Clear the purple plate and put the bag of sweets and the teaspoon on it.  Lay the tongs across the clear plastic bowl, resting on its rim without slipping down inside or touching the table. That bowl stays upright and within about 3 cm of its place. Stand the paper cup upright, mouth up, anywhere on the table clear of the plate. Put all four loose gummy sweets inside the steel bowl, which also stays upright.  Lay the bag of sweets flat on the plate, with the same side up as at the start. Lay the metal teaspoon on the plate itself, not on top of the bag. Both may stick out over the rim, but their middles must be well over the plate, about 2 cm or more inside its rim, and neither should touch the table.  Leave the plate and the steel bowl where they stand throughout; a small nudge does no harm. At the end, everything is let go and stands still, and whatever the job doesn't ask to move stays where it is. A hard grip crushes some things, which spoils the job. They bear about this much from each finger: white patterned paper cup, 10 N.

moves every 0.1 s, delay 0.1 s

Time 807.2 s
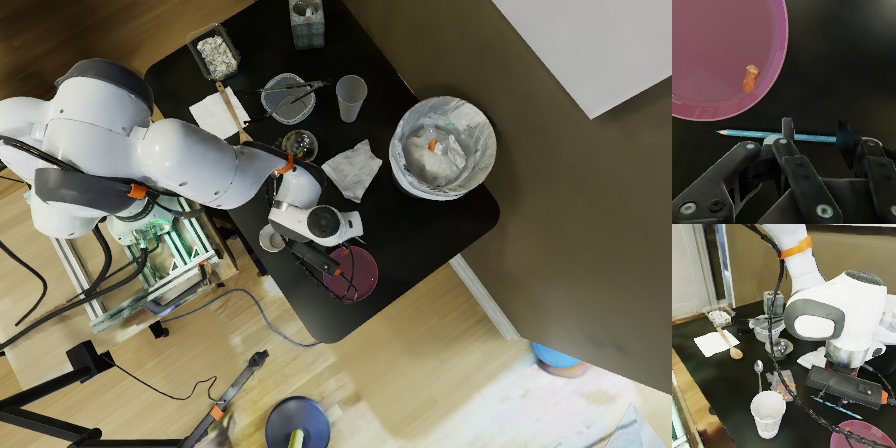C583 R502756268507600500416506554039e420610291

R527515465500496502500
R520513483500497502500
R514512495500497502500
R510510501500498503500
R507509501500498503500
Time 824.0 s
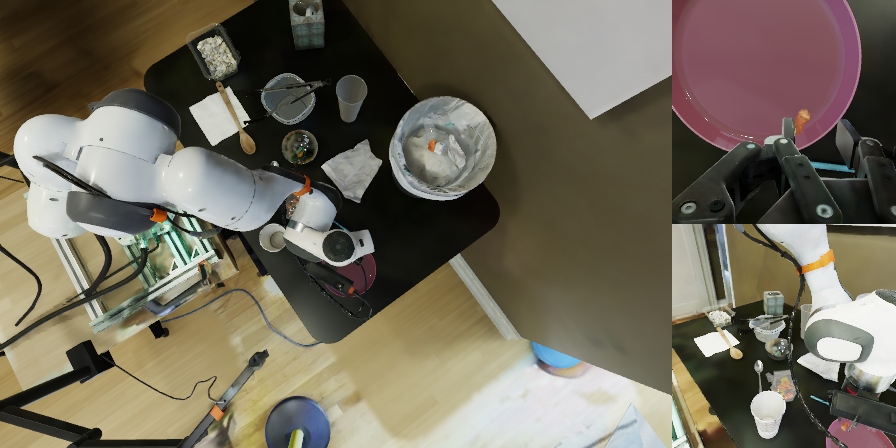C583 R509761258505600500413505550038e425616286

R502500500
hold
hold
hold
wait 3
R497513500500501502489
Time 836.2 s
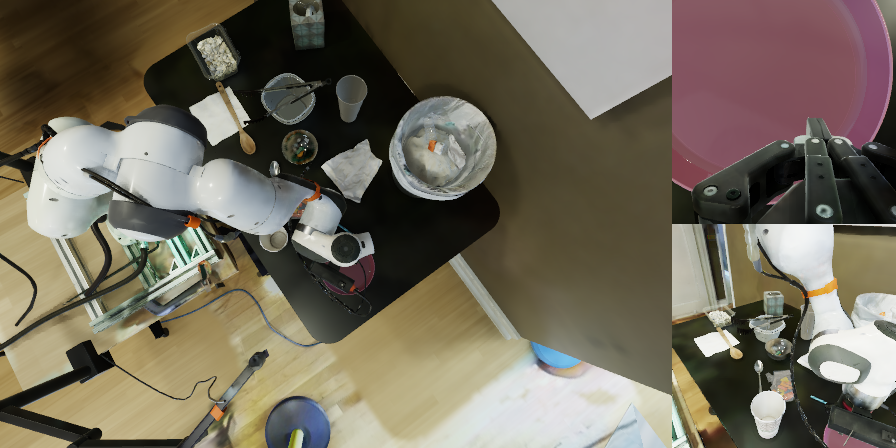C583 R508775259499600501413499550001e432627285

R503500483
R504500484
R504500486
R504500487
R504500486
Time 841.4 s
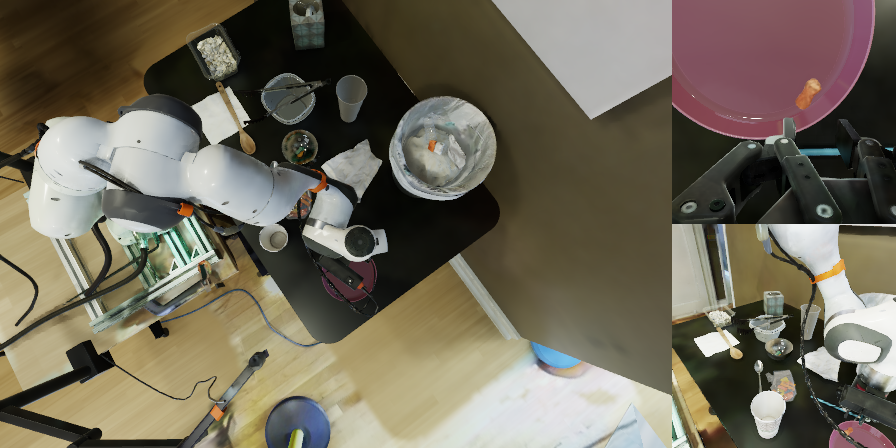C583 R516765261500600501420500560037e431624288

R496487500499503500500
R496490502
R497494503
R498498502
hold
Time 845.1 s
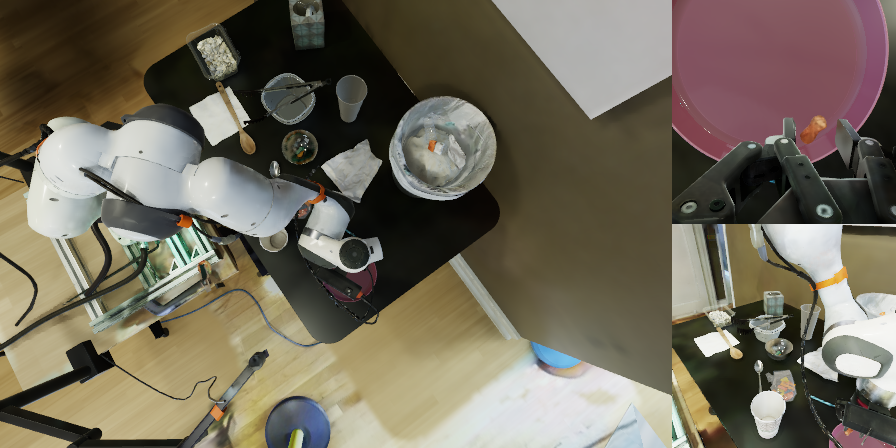C583 R513769255500600500414500552037e431625285

R502510501
R502505501
R502502500
hold
hold
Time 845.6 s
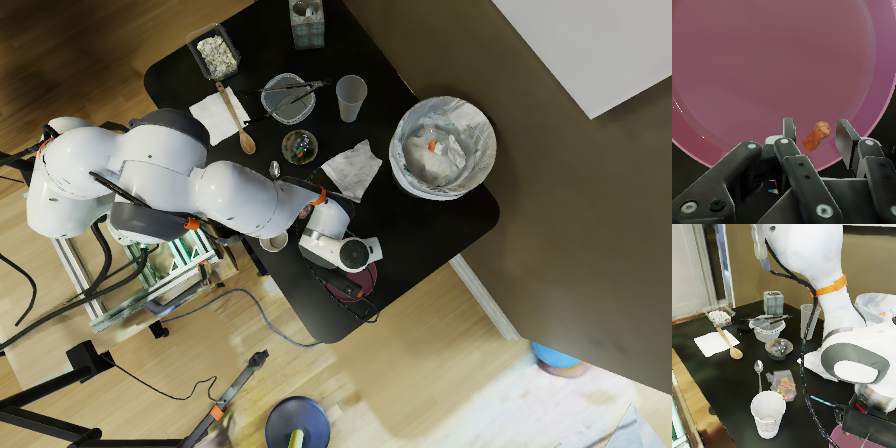C583 R513772255500600500414500551037e432628284

hold
hold
hold
hold
R499502500
R499505500
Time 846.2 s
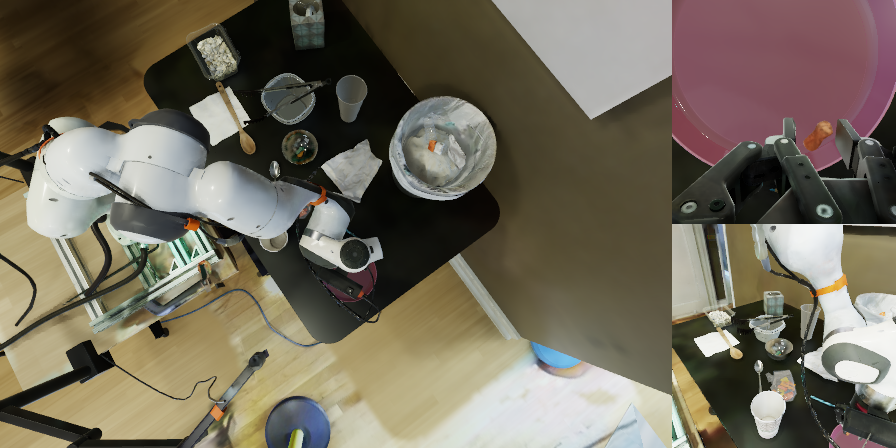C583 R513772255500600500413500550037e432628284

R499507500
R500508500
R500508500
R501508500
R501506500
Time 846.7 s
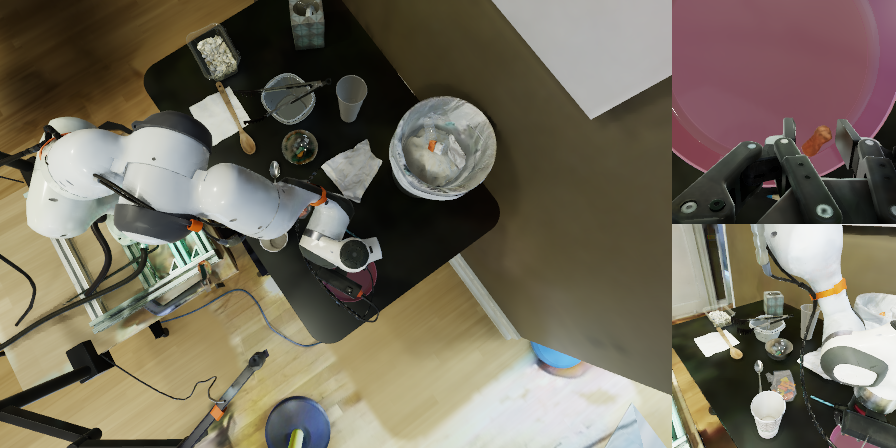C583 R513774255500600500413499550037e433629284

R501503500
hold
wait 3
R502500497
R503500494
R505500491
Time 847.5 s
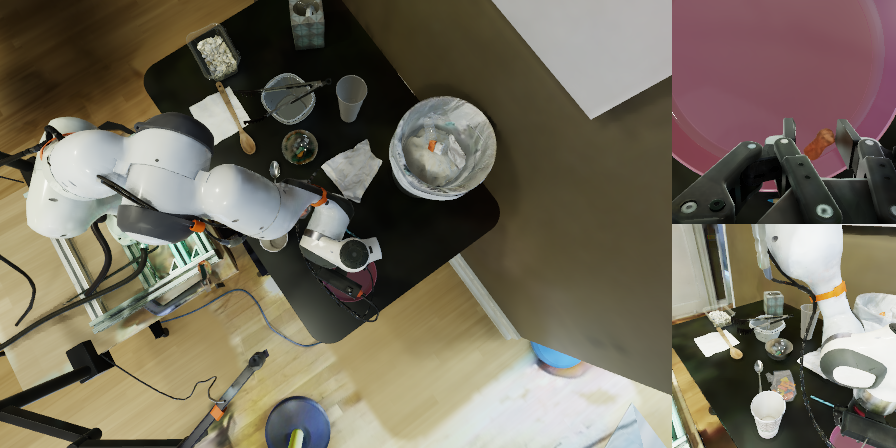C583 R513775254500600500413500550037e433630283

R505500490
R505501489
R505501490
R503501493
R501501497
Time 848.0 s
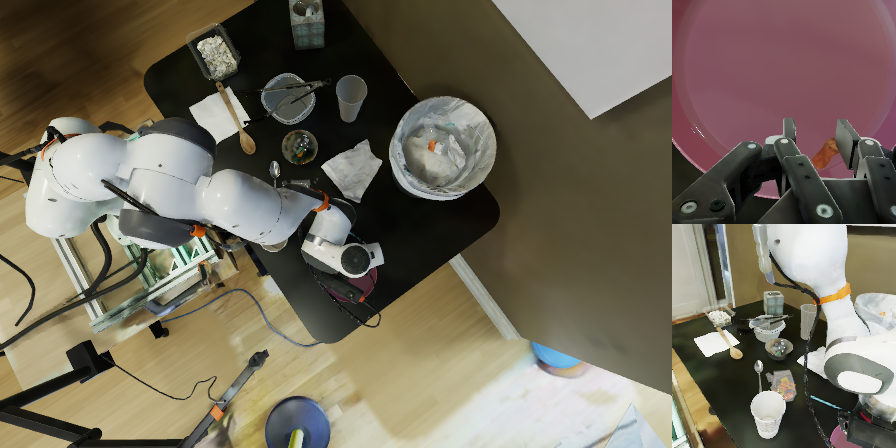C583 R515775250501600500414501551037e434631282

hold
R498500502
R498500502
R498499501
hold
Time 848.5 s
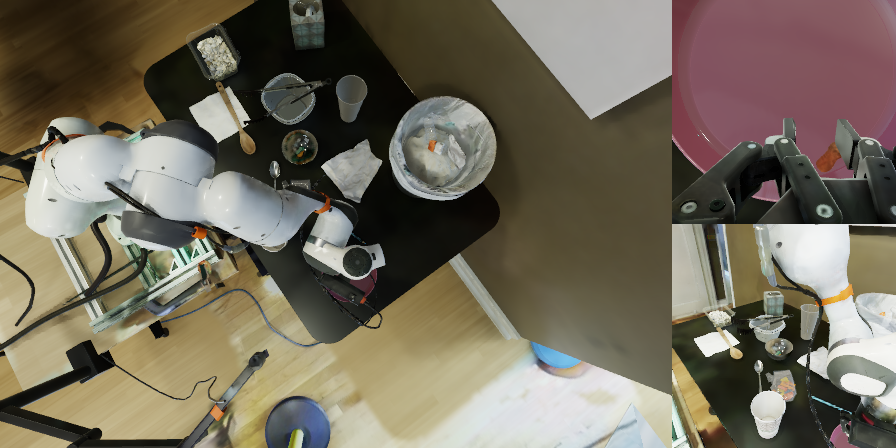C583 R516775250501600500414500550037e434632281

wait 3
R496500499
R493500500
R491500502
R490500505
R492499508
R493499510
R495499513
R496499515
R496499513
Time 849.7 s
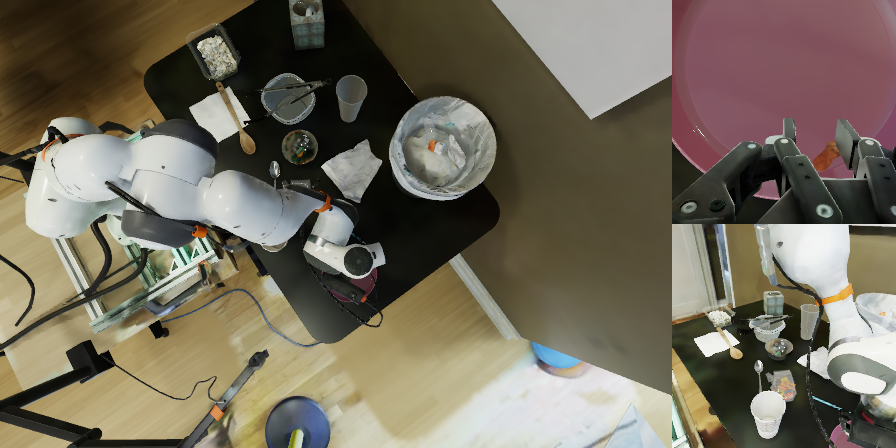C583 R516775251500600501413500549037e434632282

R495499510
R494499507
R494499505
R494499505
R494499505
R494499505
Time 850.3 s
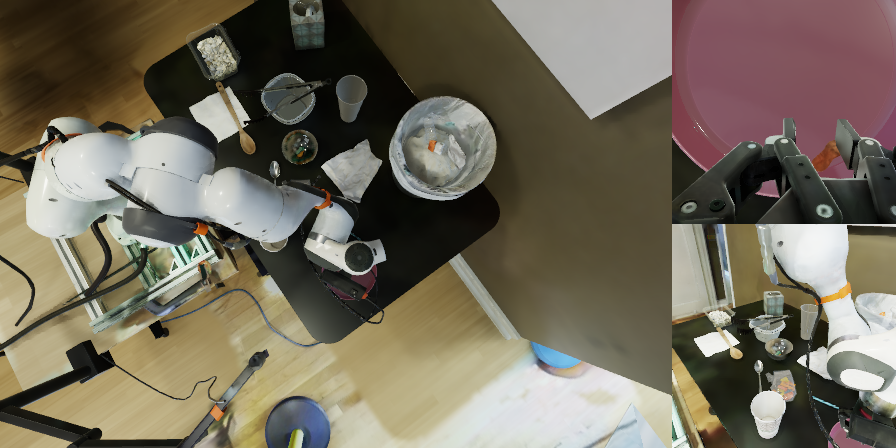C583 R516775253500600501413499549037e434632283

R496499503
R498499501
hold
R501499497
R502499497
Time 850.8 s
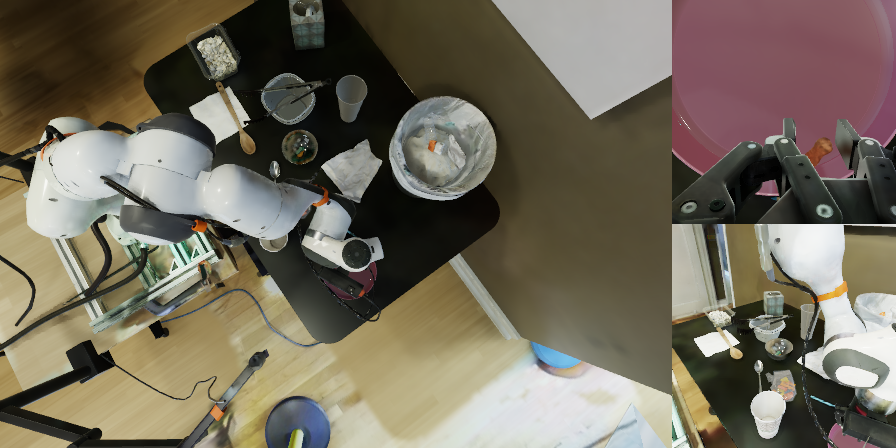C583 R514775255499600500413499550037e434631284

R502499497
R502499497
R502499497
R502499498
R502499499
hold
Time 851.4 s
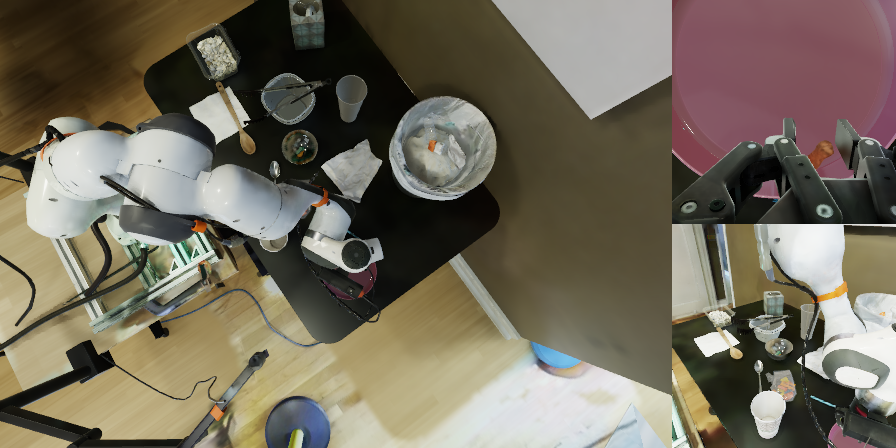C583 R514775254500600500414500550037e434630283

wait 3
R501496501
R500492501
R500490503
R500490506
R499492510
R499495514
R497497513
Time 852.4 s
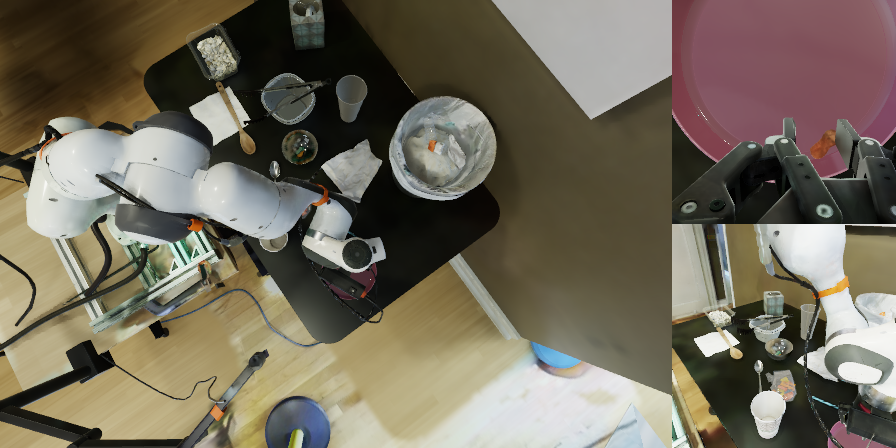C583 R516772255502600500413502550037e433629284

R495499510
R494500506
R493500504
R493499503
R493499503
R494499503
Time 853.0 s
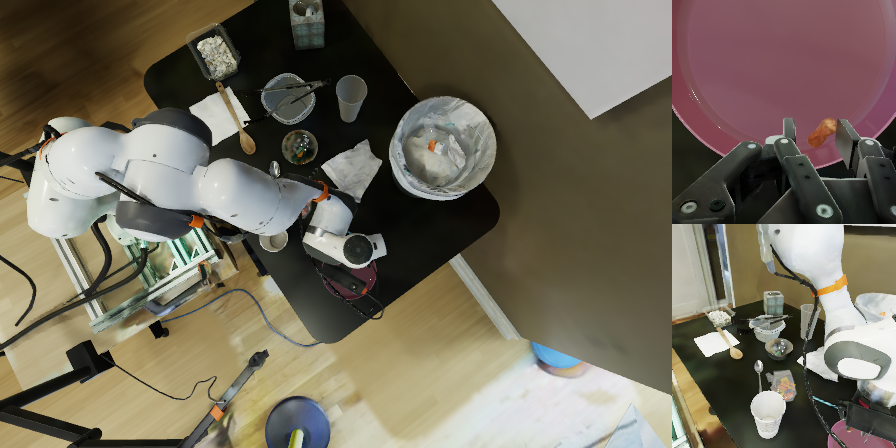C583 R517772257502600500413501550037e433629285

R496499502
R498499502
R499499500
hold
hold
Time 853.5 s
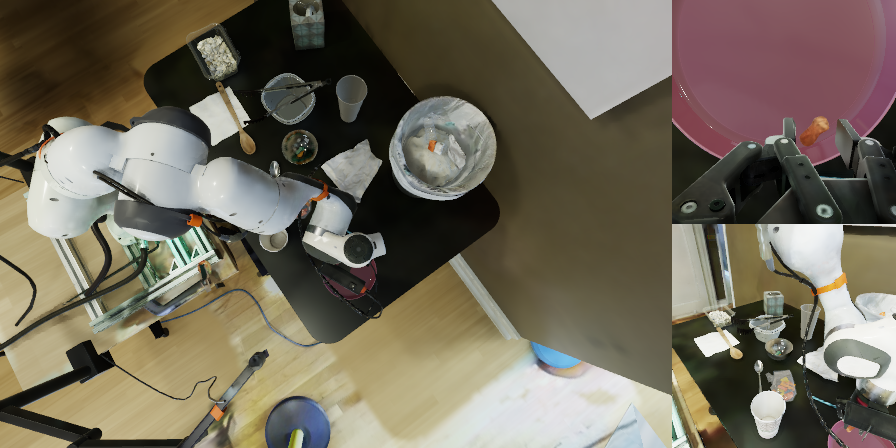C583 R515771258500600501414500550037e433628285

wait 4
R500503500
R501505500
R501508500
R502510499
R502512499
R503513499
R504512499
R505510499
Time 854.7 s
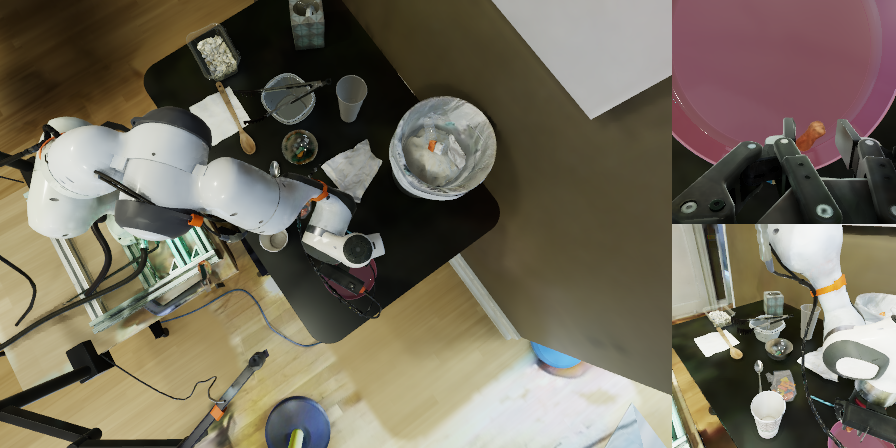C583 R514773258499600500414499550037e433629285

R506509499
R507508499
R507507499
R508506499
R507504499
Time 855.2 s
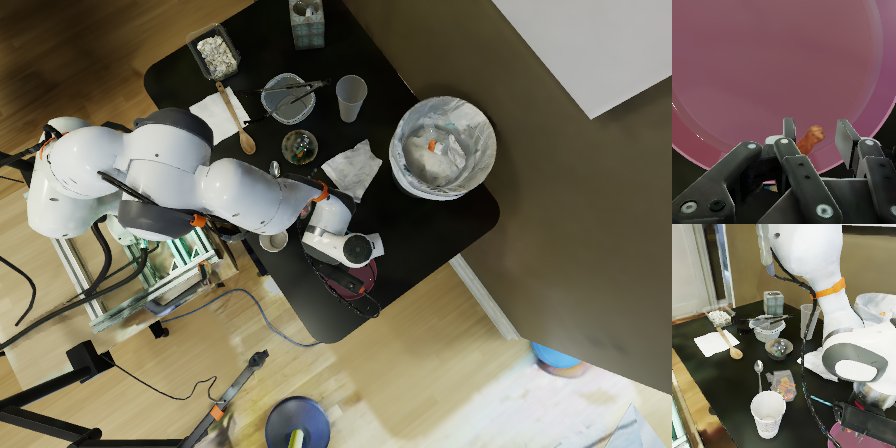C583 R514774258499600500414499550037e434630285

R505502499
R503501500
hold
hold
hold
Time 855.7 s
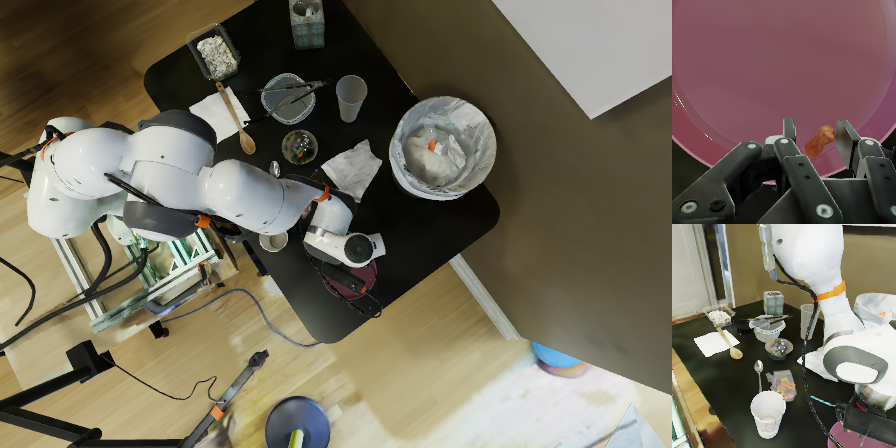C583 R516775257500600500413500550037e434631285

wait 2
R502499499
R504499497
R507499496
R508500496
R509501496
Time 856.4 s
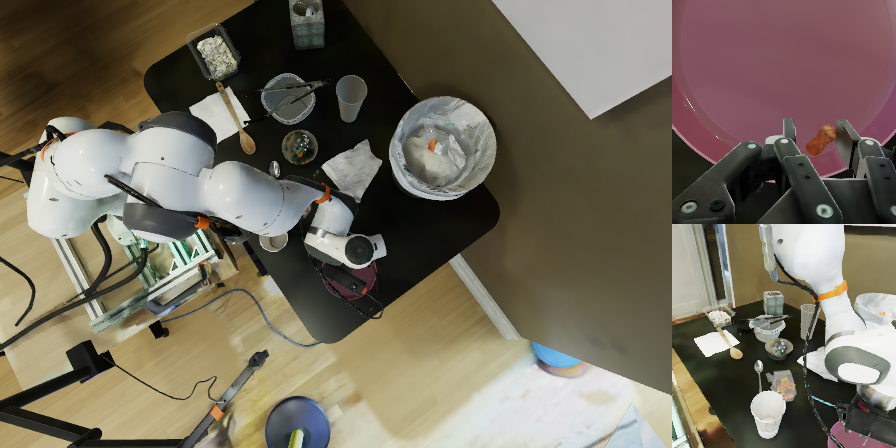C583 R517775256501600500414501550037e434631285

R508502496
R505502497
R502502499
hold
R498502501
